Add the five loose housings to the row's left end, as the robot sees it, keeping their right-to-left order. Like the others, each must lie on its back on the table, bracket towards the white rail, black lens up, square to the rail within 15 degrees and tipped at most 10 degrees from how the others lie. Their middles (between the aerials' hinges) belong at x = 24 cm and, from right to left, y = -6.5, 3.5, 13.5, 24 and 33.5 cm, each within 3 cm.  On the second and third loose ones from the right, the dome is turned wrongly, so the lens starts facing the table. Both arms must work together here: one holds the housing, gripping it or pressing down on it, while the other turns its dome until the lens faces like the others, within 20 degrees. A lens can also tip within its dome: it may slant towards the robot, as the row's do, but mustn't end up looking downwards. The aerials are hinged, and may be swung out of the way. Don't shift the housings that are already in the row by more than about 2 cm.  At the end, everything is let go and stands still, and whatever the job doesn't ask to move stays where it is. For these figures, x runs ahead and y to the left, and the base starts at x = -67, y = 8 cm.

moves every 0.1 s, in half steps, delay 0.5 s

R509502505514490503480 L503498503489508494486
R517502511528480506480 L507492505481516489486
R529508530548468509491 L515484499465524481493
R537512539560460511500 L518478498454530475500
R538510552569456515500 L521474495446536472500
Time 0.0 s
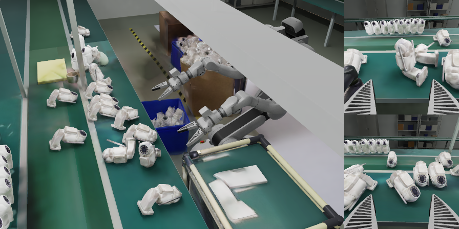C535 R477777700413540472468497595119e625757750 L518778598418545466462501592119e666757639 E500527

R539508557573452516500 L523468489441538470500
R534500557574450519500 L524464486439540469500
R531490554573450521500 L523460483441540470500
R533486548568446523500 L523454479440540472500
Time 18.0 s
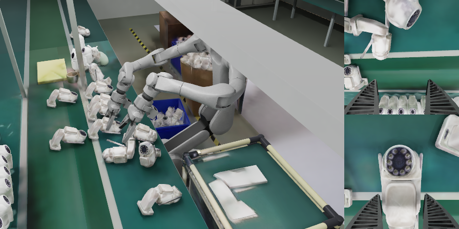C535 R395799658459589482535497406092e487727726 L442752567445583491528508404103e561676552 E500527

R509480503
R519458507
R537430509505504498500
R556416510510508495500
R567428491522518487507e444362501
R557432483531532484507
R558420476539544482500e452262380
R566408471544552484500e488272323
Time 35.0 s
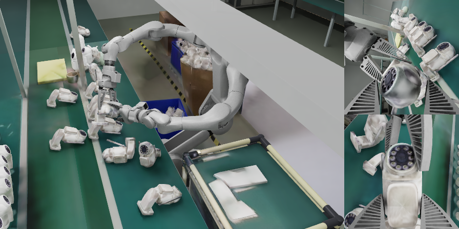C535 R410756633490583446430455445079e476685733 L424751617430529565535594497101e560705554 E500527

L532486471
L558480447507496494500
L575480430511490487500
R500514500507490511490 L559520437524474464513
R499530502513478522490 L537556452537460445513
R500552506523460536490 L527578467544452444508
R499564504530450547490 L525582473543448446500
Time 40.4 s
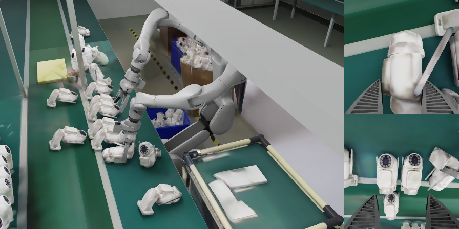C535 R418761651458588476543496410105e481668744 L432806597470595491485505599086e527692578 E500527

hold
hold
R504496495498498499500 L501478498
R505492493497494497500 L501454498
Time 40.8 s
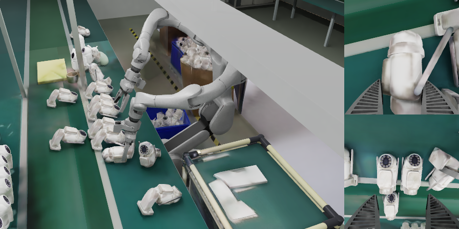C535 R418761651458588476543496410105e481667744 L432806597470595491485505599086e527692578 E500527

R506488489497490497500 L497412503498516506490
R502484488495490496500 L495386502497530509490
R504478482494488493500 L495388502494554517490
R505476481494484493500 L495404502492574523490
R508472477495482492500 L505418508492580521490
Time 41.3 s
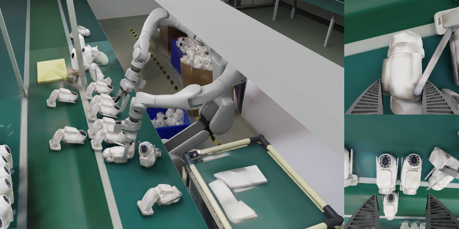C535 R419760651459588475545495411105e481667745 L433804597471595490485505599086e528690577 E500527

R510472478493480491500 L505418508492582523490
R511470476491478490500 L507416511488588527490e577444447
R513472477491480490500 L503408514486592533490e582452451
R513472477491480490500 L506410519482590538490e588472451
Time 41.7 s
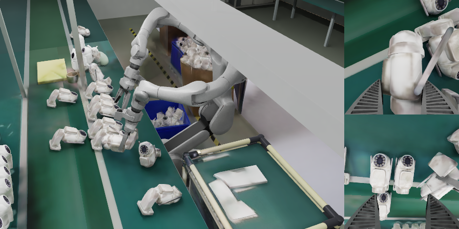C535 R421757647466588468552490415105e481666746 L433786599461592497513509599086e534682569 E500527

R513476477491478490500 L505420517480584544490
R514480480491478490500 L506436517482574544490
R516480478491480490500 L506442513483570545490
R517480476491480490500 L506446513481568546490
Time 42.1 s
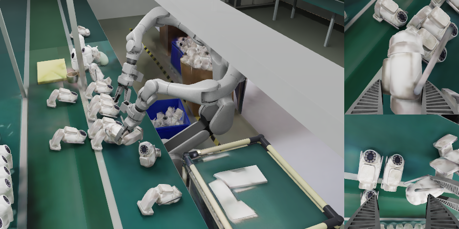C535 R423751641477588458563481424105e481666745 L436775599451586514559520578086e546674560 E500527

R515480476491480490500 L507454509481566546490
R516482478491480490500 L507462511479560552490
R516484478490480492500 L505466510477556558490
R514486480490484492500 L507470515476552559490
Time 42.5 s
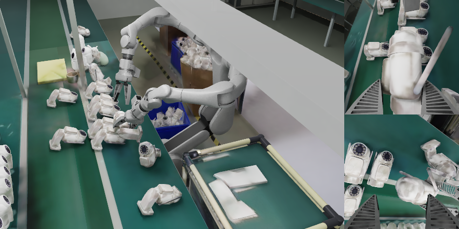C535 R425745635490585449572471437105e481666742 L437762601441573534581551530085e560673552 E500527

R513488481492486493500 L507470515475550561490e499532497
R510492484493488495500 L507474515479548558490e494532500
R509494486493490495500 L512488513481544551490
R505498491495492496500 L510492514486534538490
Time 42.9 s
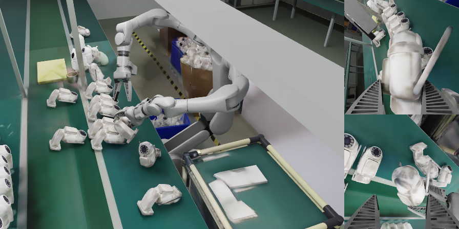C535 R428739629502581442579462451105e479667738 L438755601437558551561578486085e565676550 E500527

R503498492497494497500 L504486512492524529490
R500502494e501492492 L501490509496512516490
R499506497e503490499 L497492503
R498496495 L496490500
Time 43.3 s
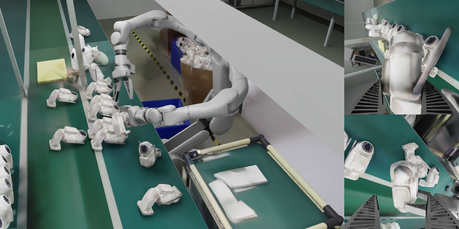C535 R431736625512577437581456461105e478668734 L437750601436541564512589456085e564681550 E500527

R498494495 L496492500
R497498497 L496492500
R497498497 L496492499
L498494499
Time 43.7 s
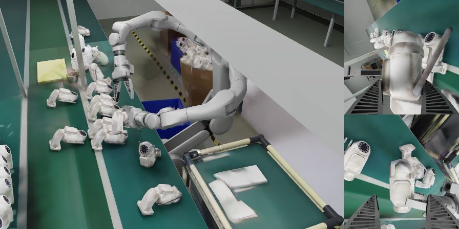C535 R432736624516576437581454465105e478669733 L438750603439535571491586450085e562683551 E500527

hold
hold
hold
hold
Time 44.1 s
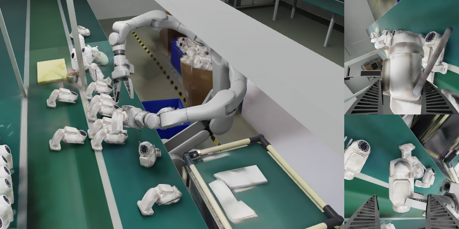C535 R431735624515576437582454465105e478668733 L438750603439535571491586450085e562683551 E500527

R503518486
R503536474496500499500
R509562459
R513578447497500497500
R516568450
R513554460
R508536471
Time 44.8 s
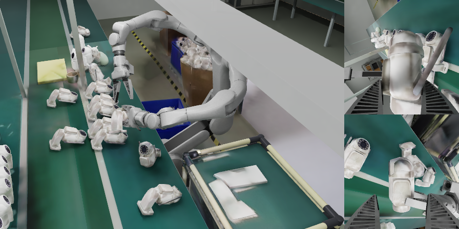C535 R431736622515575436582454465105e478669732 L437749603439534571491586450085e562683551 E500527

R508528479
R504514489
R504506495
R503502499501500498460
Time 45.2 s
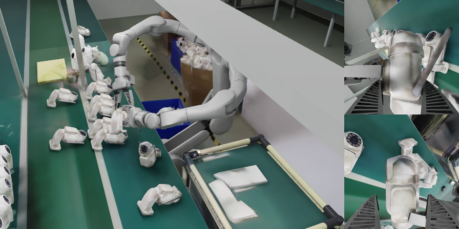C535 R432749613515574435581453466105e477675728 L437749603439534571491586450085e562683551 E500527

R503504499501500498460
R504504500501500498460
R506506502501500498460
R506506502501500498460
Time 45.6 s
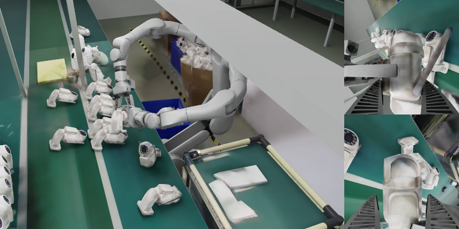C535 R433752610516574435581453466105e476678725 L437749603439534571491586450085e562683551 E500527

R506506502501500498460
R506504502
R504504501
R504504501
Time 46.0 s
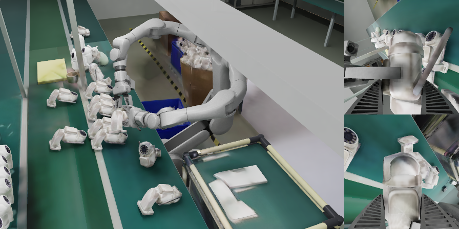C535 R433752609515574434581453466079e476678725 L437749603439534571491586450085e562683551 E500527

R504504501
R504504501
R504504501
R504504501
R504504501
R504504501 L500498500500500500525
R504504501 L500498500500500500525
R504504501 L500498500500500500523
L500504500499500497505
L501504498
L501504498
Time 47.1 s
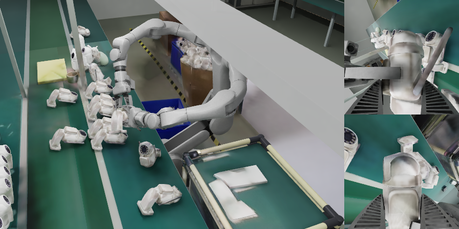C535 R433752609516574434581452466079e476678725 L437749603439535571491586450085e562683551 E500527

L501504498
L501504498
hold
hold
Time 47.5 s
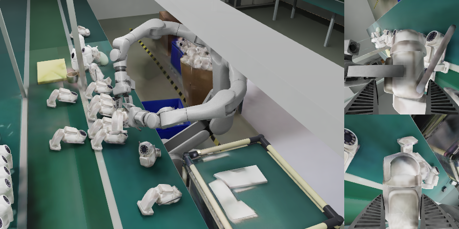C535 R433753609516574435581452466079e476678725 L437748603439534572490586450107e562683551 E500527

hold
L507496492
L515492482
L527484467
L536480460
R490498505504514495490 L541476451496502511500
R479496510507528488490 L543472448491504520500
R461492518512546479490 L520484469482506536500
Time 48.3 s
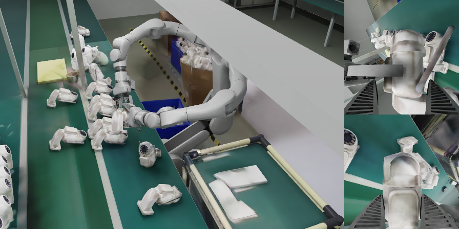C535 R433753609516574435581452466079e476678725 L438748602439535571491586450107e563682550 E500527

R449490522517562472490 L495498496476510547500
R447492523517566472490 L484508515475512550500
R461494520511544483490 L491506512485506531500
R448486519511552483490 L491508514485506531500
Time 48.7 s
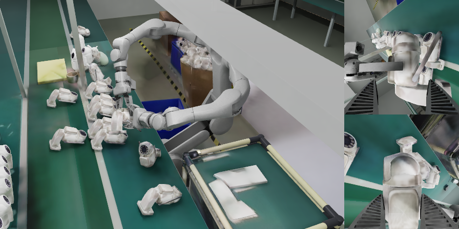C535 R433753610514575435577450460079e476678725 L445744594439534571487585449107e569681549 E500527

R439484522511570476490 L484510515476506542500
R431482526511582476490 L479512522473506550500
R430482528508584477490 L482512525471506549500
R432482528506582479490e502488511 L484516526472506547500
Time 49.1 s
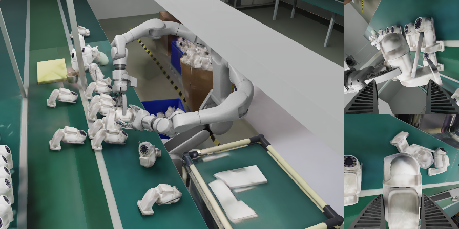C535 R427754616505579439546444431079e477677724 L443743592434526570461568438107e575684547 E500527

R437484528502578482490e502494501 L487514525477504540500
R443490528500578483490 L489514519479502535500e486546508
R457496525502558488490 L492512516485502524500e491536507
R467486514502540494490 L497518514490502516500
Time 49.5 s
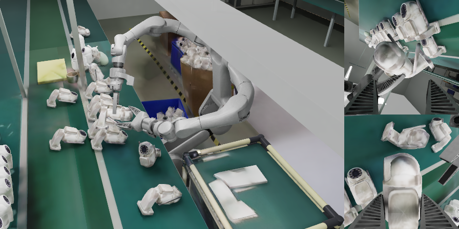C535 R420753621492584446498446416079e477674727 L438744593429517568442542430107e575689547 E500527

R481490506501520498490 L501512509495502507500
R489490502500508500490 L502504507
R493490502 L502502505
R493492502 L502502505
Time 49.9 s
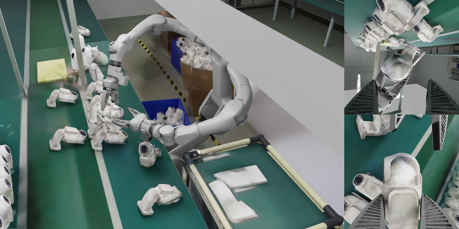C535 R412751627478587456449451430079e477672727 L434744596427509568433512426107e572696548 E500527

R496492500 L503502503
R496494500 L502502505
R496494500 L503500503
R497496501
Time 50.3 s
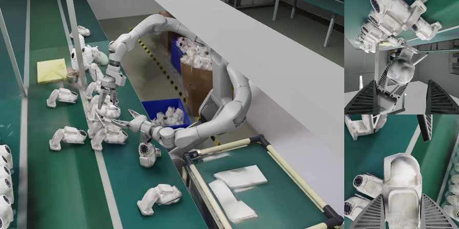C535 R410751628475588459439453436079e478671725 L433746597427507567433507426107e571699549 E500527

R497496501
hold
hold
hold
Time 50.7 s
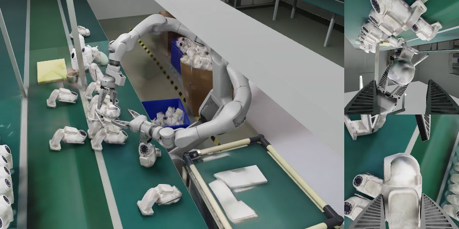C535 R410750628475588459439453437079e478670725 L433746597427507568433507426107e571699549 E500527

L487502517496500505500
L476506532491500507500
L455508547493500508500
L444506554494500504500
L450504548
L461504537
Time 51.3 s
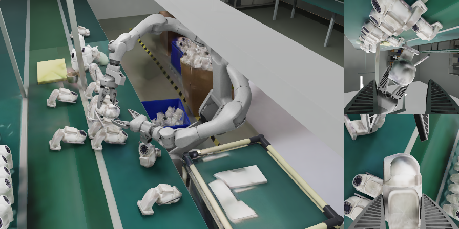C535 R410750628474588459439453437079e478670725 L433746598427507568432506427107e570700549 E500527

L472508524
L479508518
L488508509
L495506502
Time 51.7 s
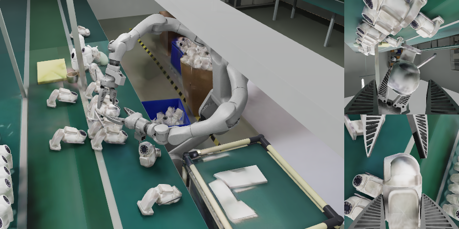C535 R410750628474588459439453437079e478670725 L425747606427507568432499427107e564702552 E500527

L497506497
L499506497
L498506499
hold
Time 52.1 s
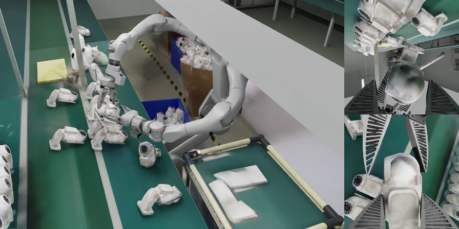C535 R409750628474588459439453437079e478670725 L420747611427507568432499427107e559703554 E500527

hold
hold
hold
L500500500500500500495
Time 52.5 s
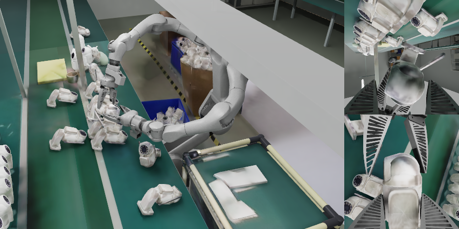C535 R409750628474588459439453437079e478670725 L420747611427507568432499427107e559703554 E500527

L500500500500500500495
L500500500500500500493
L500500500500500500493
L500500500500500500493
L500500500500500500493
L500500500500500500493
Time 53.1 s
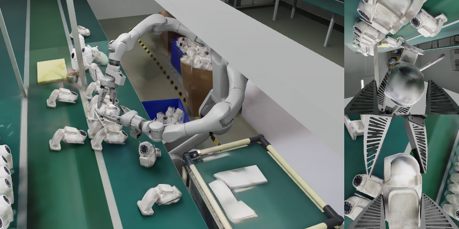C535 R409750628474588459439453437079e478670725 L420748611427508568432499427104e559703554 E500527

L500500500500500500493
L500500500500502500493
L502500501500502500493
L501500503502500501493
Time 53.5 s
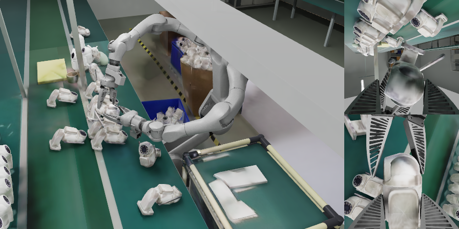C535 R409750628474588459439453437079e478670725 L420748611427508568432499427094e559703554 E500527

L501498503502500501495
L501498503500500500495
L498498499512500490507
L497498497527500478500
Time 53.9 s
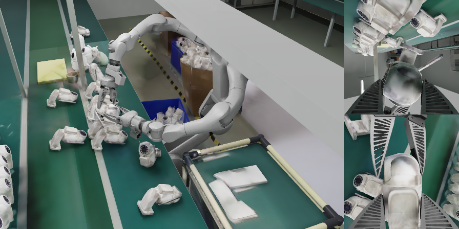C535 R410750628474588460439453437079e478670725 L420748611427508568432499426084e558703554 E500527

L496498494544496461500
L497500497555494448500
L501500498561494444500
L503500497561494444500
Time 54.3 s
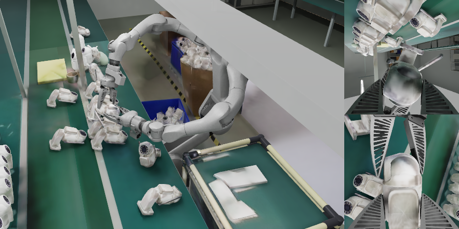C535 R410750628474588460438453437079e478670725 L420748611426508567433501426084e558703554 E500527

L503500497561496444500
L500500496560496446500
L494500498560494446500
L494500500561494444500
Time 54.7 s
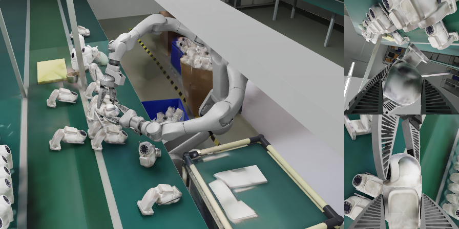C535 R409750628474588459438453437079e478670725 L419749611426506567441544432084e558702554 E500527

L496502500548496456500
L500500500535498468500
L501500498519498483500
L500500500507500494500
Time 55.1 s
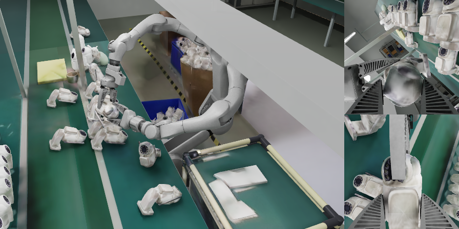C535 R410750628474588459438453437079e478670725 L420749611426505567471587461084e557700554 E500527

hold
hold
hold
hold
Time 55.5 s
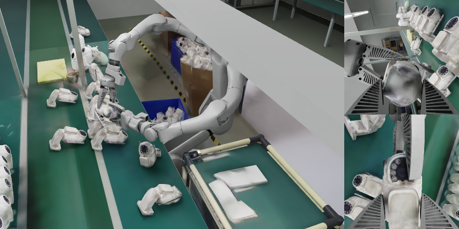C535 R409750628474588459439453437079e478670725 L421750611425506566498599489084e554701555 E500527

L500498500500500500519
L500498500500500500519
L499498497500500500513
L499498497
